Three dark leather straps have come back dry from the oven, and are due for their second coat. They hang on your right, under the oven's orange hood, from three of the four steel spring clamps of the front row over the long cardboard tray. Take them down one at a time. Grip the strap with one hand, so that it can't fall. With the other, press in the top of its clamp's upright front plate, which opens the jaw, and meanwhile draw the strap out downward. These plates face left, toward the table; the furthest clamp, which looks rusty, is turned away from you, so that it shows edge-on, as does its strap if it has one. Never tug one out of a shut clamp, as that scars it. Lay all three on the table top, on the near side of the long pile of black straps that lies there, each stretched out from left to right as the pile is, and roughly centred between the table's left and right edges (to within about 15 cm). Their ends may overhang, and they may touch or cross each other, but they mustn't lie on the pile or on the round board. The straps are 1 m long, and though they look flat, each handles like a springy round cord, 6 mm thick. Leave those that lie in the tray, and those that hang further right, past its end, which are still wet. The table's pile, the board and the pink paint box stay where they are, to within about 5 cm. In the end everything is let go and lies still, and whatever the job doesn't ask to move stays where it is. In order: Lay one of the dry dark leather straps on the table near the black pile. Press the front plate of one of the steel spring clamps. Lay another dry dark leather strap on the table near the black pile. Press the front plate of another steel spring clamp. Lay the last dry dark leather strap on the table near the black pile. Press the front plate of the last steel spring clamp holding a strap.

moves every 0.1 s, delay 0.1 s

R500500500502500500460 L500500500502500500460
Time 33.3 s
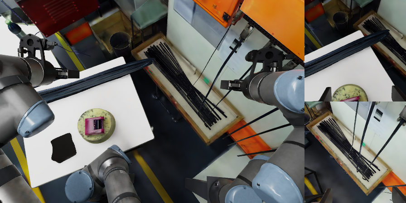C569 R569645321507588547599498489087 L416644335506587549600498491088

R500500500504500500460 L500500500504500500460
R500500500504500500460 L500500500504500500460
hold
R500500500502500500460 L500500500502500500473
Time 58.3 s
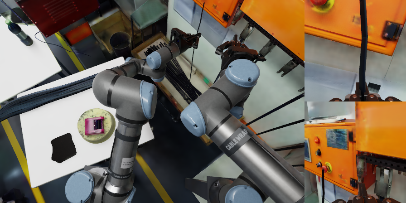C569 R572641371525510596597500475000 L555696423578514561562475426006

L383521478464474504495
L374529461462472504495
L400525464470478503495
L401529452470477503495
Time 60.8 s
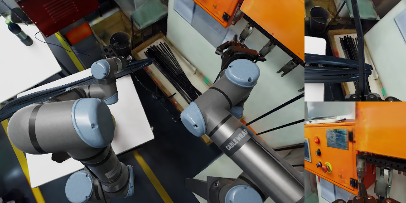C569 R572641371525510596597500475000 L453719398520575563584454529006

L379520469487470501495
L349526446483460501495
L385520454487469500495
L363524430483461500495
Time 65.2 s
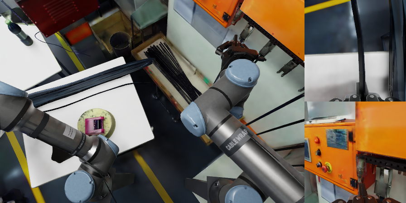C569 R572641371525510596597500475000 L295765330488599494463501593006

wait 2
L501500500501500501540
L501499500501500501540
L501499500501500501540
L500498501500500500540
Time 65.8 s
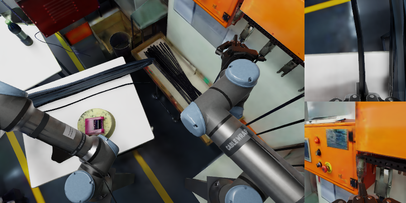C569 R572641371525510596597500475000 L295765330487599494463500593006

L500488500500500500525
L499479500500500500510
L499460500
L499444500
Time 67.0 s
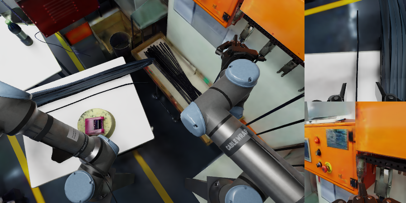C569 R572641371525510596597500475000 L295750330487599495463500593045

hold
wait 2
L503501504500502500500
L512501516502505501500
L526500533505510503500
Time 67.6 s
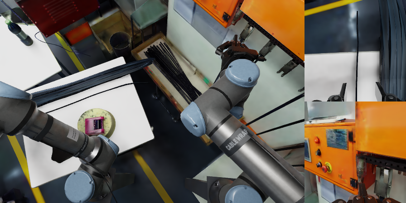C569 R572641371525510596597500475000 L295750330487599495464500593045

L546498553508516506500
L568495572511522508500
L590491587515529510500
L577492571512524509500
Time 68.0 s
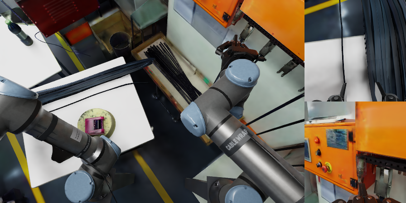C569 R572641371525510596597500475000 L304749341483598502475493597045

L594489576514528510500
L614484577516532511500
L595486561514526508500
L617481563516532509500
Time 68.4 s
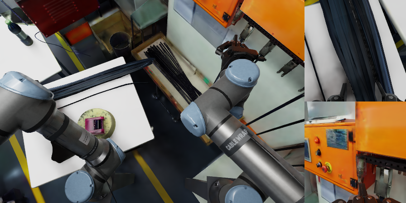C569 R572641371525510596597500475000 L322747358477596516495482598045

L637476560519536510500
L614480546515529508500
L634474542518533509500
L600480527513524507500
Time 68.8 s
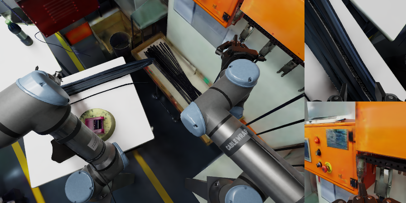C569 R572641371525510596597500475000 L354742375477590538526468591045

L620474522516529508500
L637469514518533509500
L614474509515527507500
L626469501517530507500
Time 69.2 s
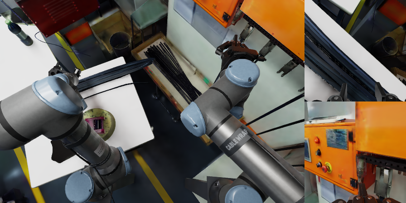C569 R572641371525510596597500475000 L382736381482582554549460577045

L629467491517531507500
L602473490514525505500
L603472483514525505500
L595473479513523505500
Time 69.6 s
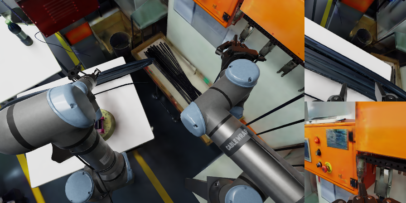C569 R572641371525510596597500475000 L411728381492573568568454558045

L586475477512521504500
L569480479510517503500
L547487484507512502500
L528492489504507501500
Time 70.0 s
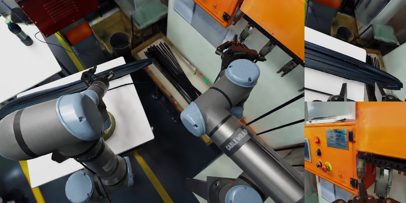C569 R572641371525510596597500475000 L429723377501567574577452542045

L515496494502504501500
L508498496
L504499498
L503500498
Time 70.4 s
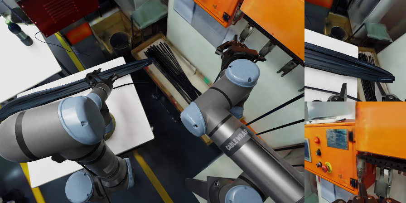C569 R572641371525510596597500475000 L436721375505564576580451535045

L502500499
hold
hold
hold
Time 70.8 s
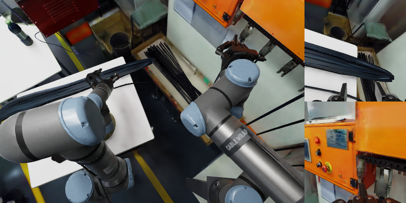C569 R572641371525510596597500475000 L437721375505564576580452535045

hold
L504498505501501500500
L519491519505507501500
L543480538511515503500
L575468559518525505500
L612457572525534507500
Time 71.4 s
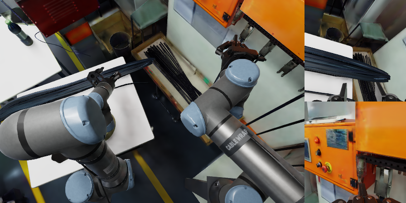C569 R572641371525510596597500475000 L441719378509561578582451529045

L597464560522529505500
L626459558526535506500
L597470540520526504500
L630465536526533505500
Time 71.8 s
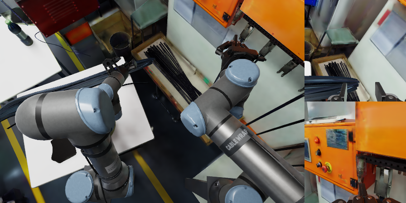C569 R572641371525510596597500475000 L462711392525548584588452501045

L602474524520525503500
L638468516527533504500
L608476509521525503500
L642472496528532503500
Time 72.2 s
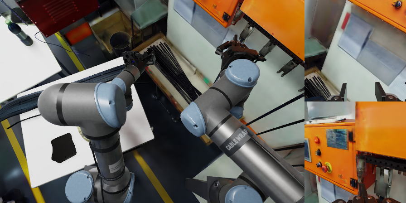C569 R572641371525510596597500475000 L493702401546532583585459468045

L610480493521525502500
L639478477527531502500
L607485478521524501500
L629484460526529500500
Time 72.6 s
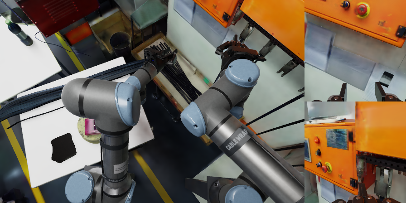C569 R572641371525510596597500475000 L523696400565517575575470441045

L598489466520522500500
L612490451524525499500
L614492440525526498500
L591495450520521498500
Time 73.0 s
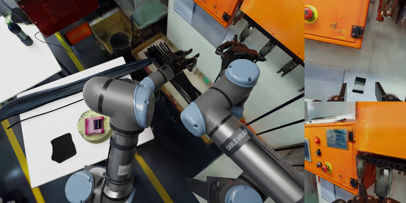C569 R572641371525510596597500475000 L547693393577505563563482425045

L583497447519519498500
L563499457515515498500
L543500469510510499500
L527501480507506499500
